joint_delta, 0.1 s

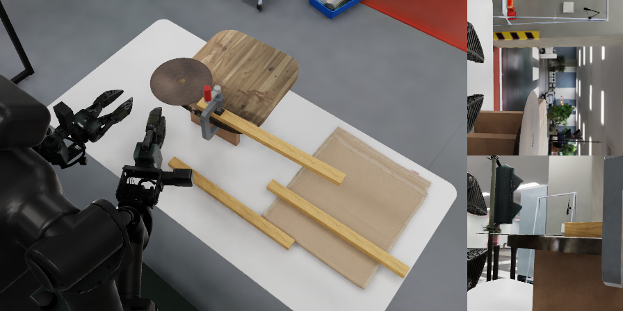R joints 8 -13 41 -108 -89 -12 2, 437 77 201, 86 51 2, 4 -2 -100, 38. L joints 1 53 -54 -104 27 -33 50, 441 227 159, 100 -2 0, -2 -100 0, 38. Camera -68 -611 1270, 41 35 -84, 64 -77 -1

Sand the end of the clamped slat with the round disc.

R452553502567493500499499 L501503503500502497503501
